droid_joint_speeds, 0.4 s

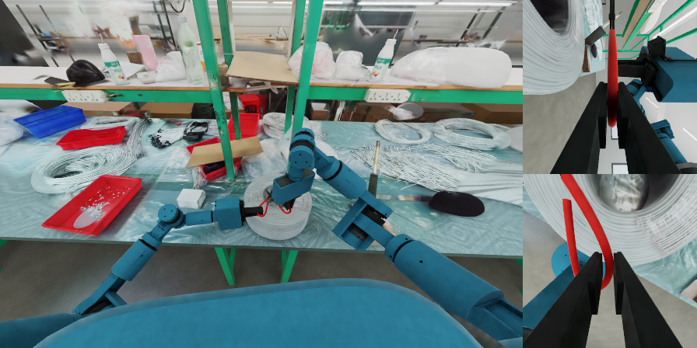R joints 155 -98 39 84 54 -123 -133, 461 -155 217, 2 2 -100, 40 -92 -1, 10. L joints -105 -91 127 -90 -88 51 -16, 451 -43 209, 4 -100 0, 0 0 100, 7. Torso joints 255. Base. Head -6 43. Camera 59 -8 766, 73 -8 -68, -10 -99 0

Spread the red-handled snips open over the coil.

[-0.02, -0.03, 0.06, -0.02, -0.07, -0.05, -0.11, 1.00, -0.03, 0.00, 0.00, 0.03, -0.03, 0.04, 0.01, 1.00, 0.000, 0.000, 0.000, 0.000, 0.00, 0.00]
